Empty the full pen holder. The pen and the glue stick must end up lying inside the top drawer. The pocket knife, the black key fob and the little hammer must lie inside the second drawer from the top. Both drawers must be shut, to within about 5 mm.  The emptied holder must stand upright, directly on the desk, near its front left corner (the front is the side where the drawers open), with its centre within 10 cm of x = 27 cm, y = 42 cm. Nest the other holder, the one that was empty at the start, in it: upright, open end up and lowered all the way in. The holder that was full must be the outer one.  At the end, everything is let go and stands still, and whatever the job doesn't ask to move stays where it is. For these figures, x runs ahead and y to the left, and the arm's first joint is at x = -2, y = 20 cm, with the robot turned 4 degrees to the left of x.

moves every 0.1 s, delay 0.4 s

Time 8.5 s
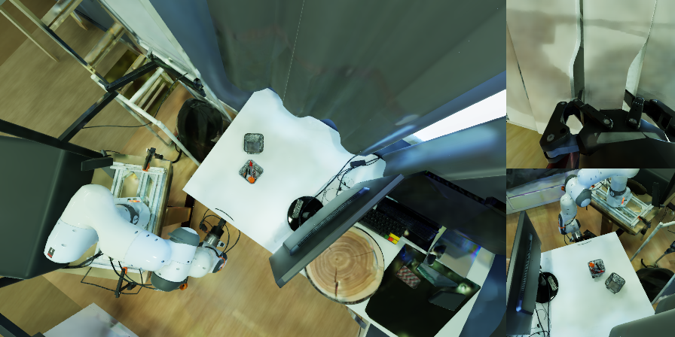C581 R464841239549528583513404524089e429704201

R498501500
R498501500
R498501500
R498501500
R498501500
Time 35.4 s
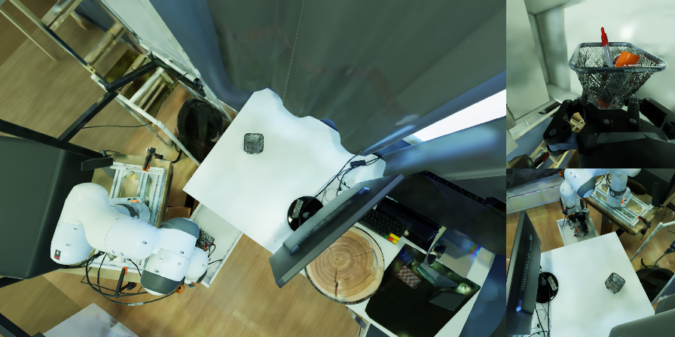C581 R417832204525585546451553430075e437670212

R501502506498527511490
R501501506499526511490
R500501506500525510490
R500498504503521509490
R499495502507517508490
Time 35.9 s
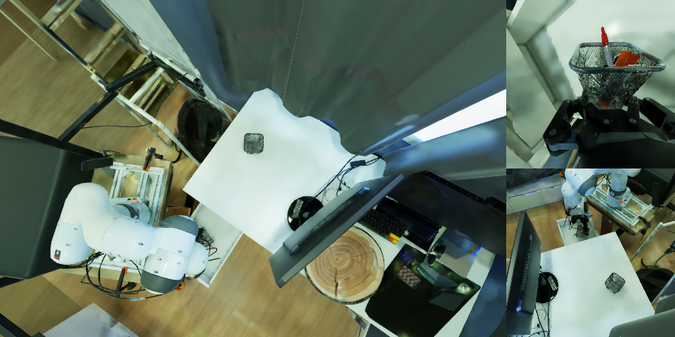C581 R418833208529589536425544450075e437667213

R498491499511510506490
R497487498516505505490
R498485497518502503490e484491459
R501484496520501501490
R502485495521500500490
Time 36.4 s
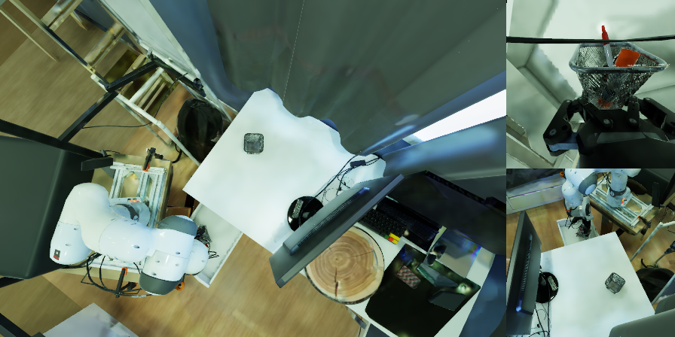C581 R419832212528589536412539472075e436665211

R502487495521500500490
R502489495521500501490
R502491495521499503490
R501494494521499504490
R500497492521499505490
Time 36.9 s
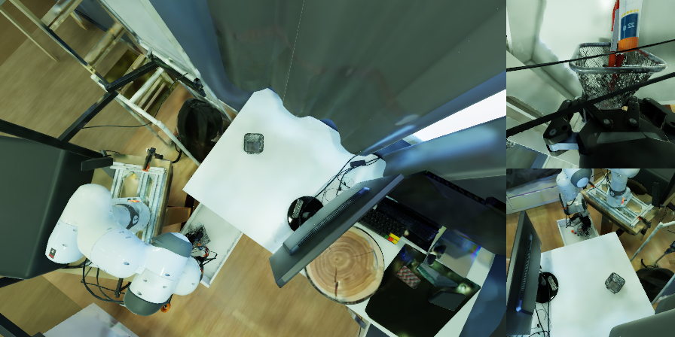C581 R417826213526579555412543481075e431663201

R498500492521499506490
R497502491522499506490
R496503494522499506490
R496504497522499506490
R497505510520499507490
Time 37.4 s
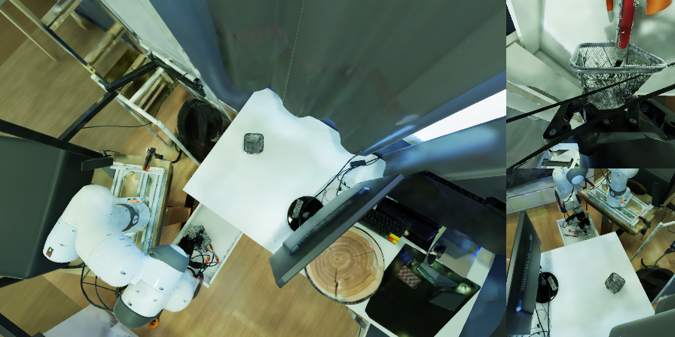C581 R419818212525560576411546493075e427665192

R497506519518499507490
R498507524515498507490
R498509519511498505490
R499510517510498505490
R499510514509498505490
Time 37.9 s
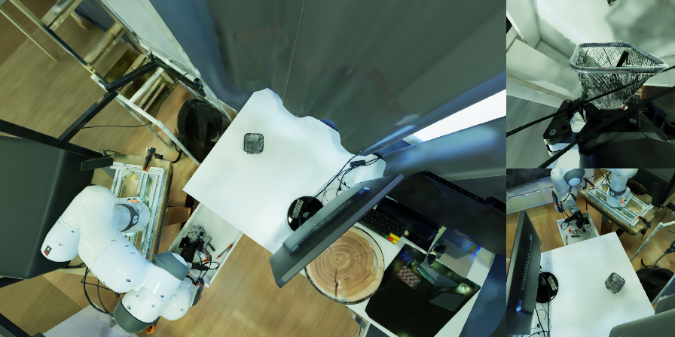C581 R419814213524541588409542505075e425671187

R499510513509498505490
R498511511508498504490
R497511507507498503490
R496514504506498503490e500526500
R497517502506498503490e499529500
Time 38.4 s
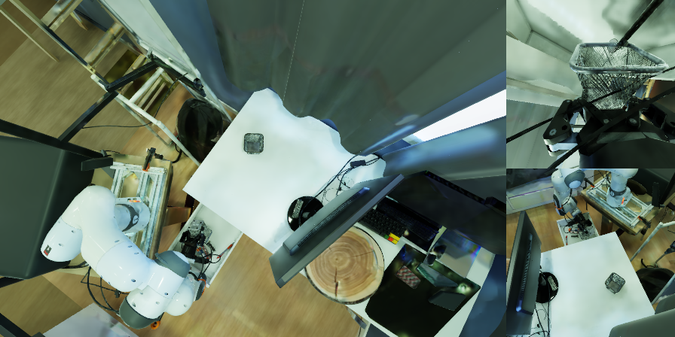C581 R420813220522533592408538509075e425676187

R497519502506498503490
R496521502506498503490
R495519501505498503490
R495516500504498503490
R495513500503498502490
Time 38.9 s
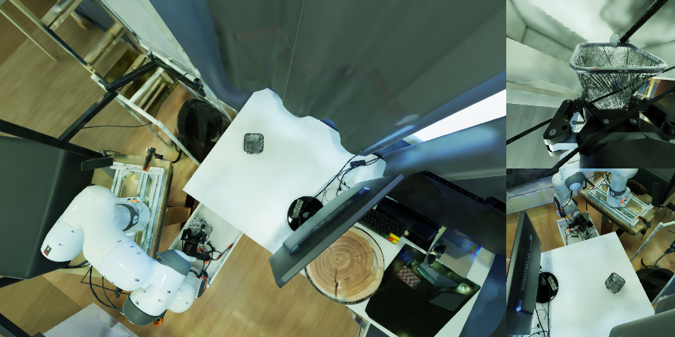C581 R421814223522528594407536511075e425679187

R496511499502498502490
R496510499502498502490
R496510499502498502490
R496509500502498502490
R496507500
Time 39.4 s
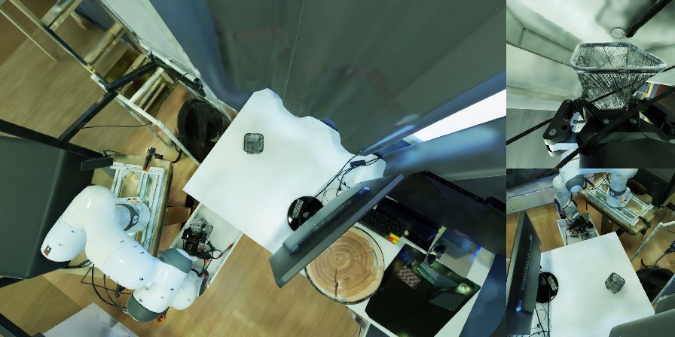C581 R421816224521525594407535512075e425684187

R498504500
hold
hold
R501498499
R501498499
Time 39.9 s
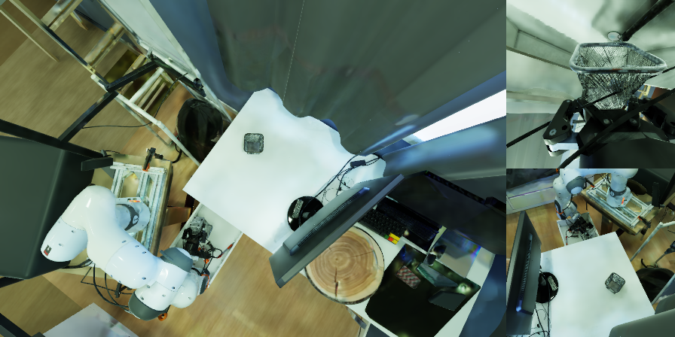C581 R420819224519524595406532511075e425686187

R501498500
R501498500
R501498500
R501498500
R501498500
R501498500
R501482500498498494490
R501467500495497488490
R501454498493495482490
R499447497491494478490
R498447494489493477490
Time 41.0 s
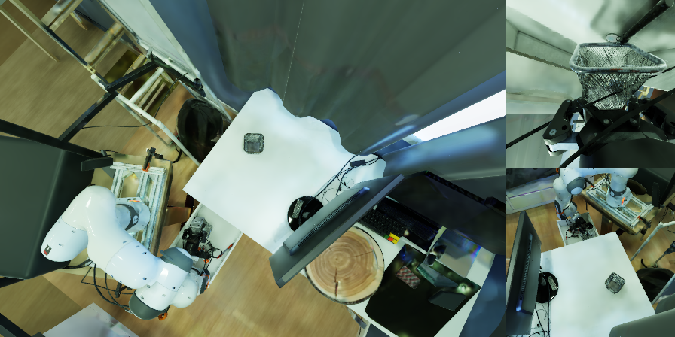C581 R420819223519524595406533510075e424685187

R497449492487493476490
R496452492486492475490
R496455492486492475490
R496458494486491475490e496442521
R497460496485491475490e494444522
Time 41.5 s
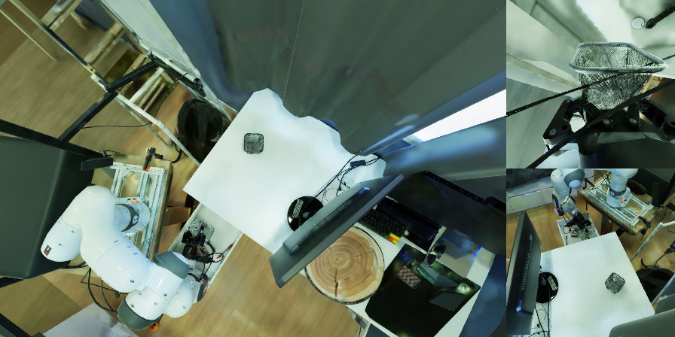C581 R422805221520525595415553504075e424672187

R498465501485491475490
R499468505485491475490
R499472511485492475490
R499475514485492475490
R500479519485492475490
